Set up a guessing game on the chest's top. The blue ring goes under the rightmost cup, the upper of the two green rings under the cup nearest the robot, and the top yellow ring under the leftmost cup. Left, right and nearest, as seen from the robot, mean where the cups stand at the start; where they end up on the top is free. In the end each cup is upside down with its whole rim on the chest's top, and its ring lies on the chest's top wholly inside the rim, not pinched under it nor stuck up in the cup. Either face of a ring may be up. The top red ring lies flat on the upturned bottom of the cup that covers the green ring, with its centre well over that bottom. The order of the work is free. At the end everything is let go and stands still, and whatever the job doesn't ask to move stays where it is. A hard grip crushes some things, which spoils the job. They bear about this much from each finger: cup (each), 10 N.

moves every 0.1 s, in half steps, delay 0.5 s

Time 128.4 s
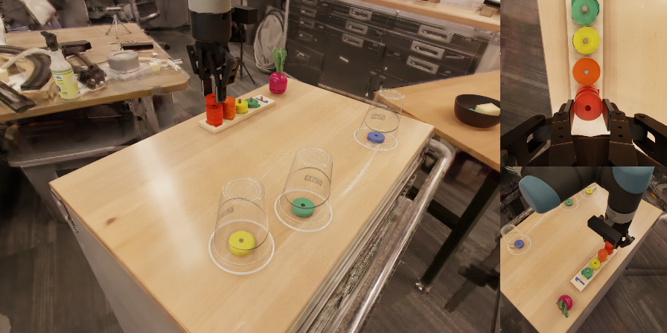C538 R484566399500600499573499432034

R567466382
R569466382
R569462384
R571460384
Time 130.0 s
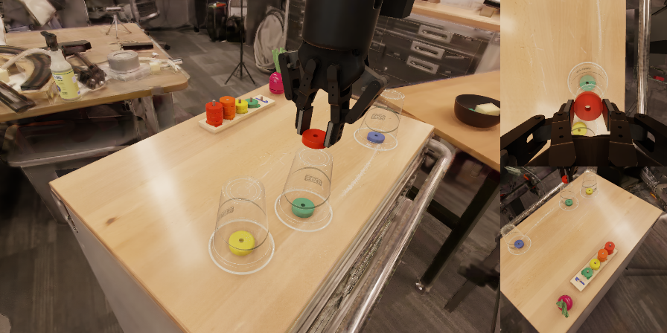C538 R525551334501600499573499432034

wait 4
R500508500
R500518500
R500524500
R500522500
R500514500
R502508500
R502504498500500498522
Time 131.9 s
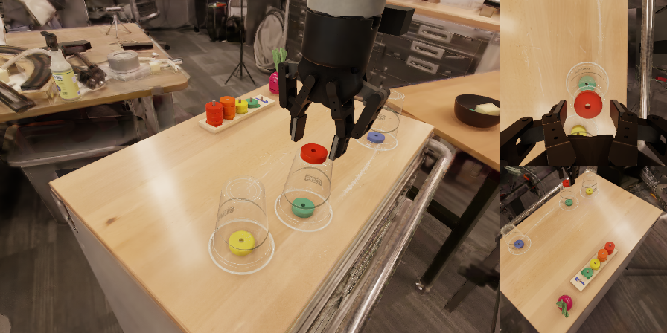C538 R525555334500600500573500432054

R500464500
R498428500
R498404500
R498408500
R500432500
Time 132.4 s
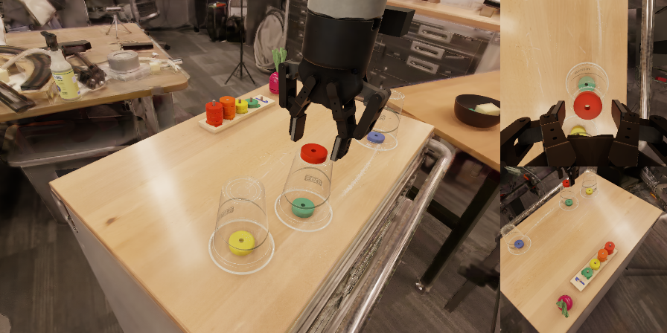C538 R525555334500600500573500432055

R500468500
R500484500
R500496500
R500496500
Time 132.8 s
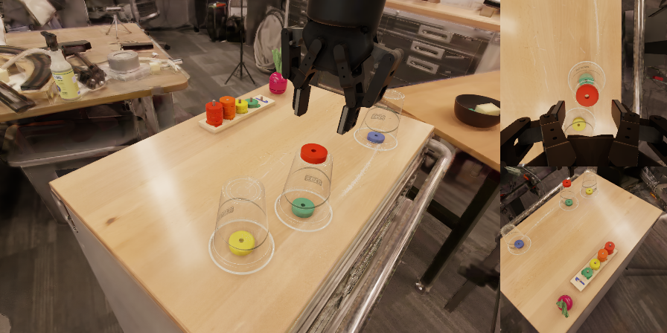C538 R525542334500600500573500432055

hold
hold
hold
hold
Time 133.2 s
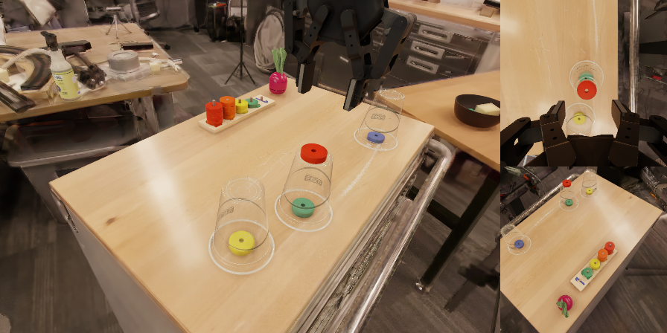C538 R525537334500600500573500432055

hold
hold
hold
hold
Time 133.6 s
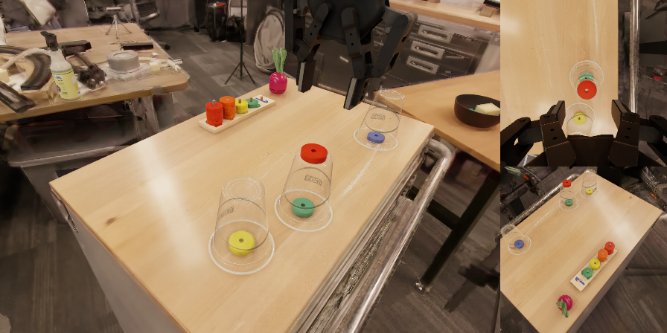C538 R525536334500600500573500432055

hold
hold
hold
hold
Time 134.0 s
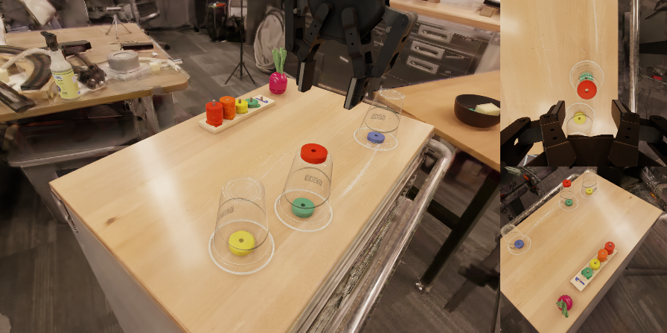C538 R525536334500600500573500432055

hold
hold
hold
hold
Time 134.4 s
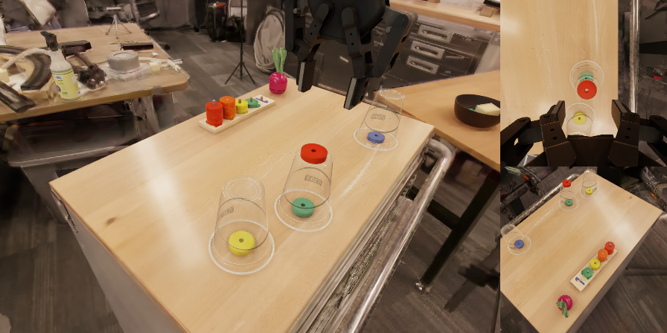C538 R525536334500600500573500432055

done
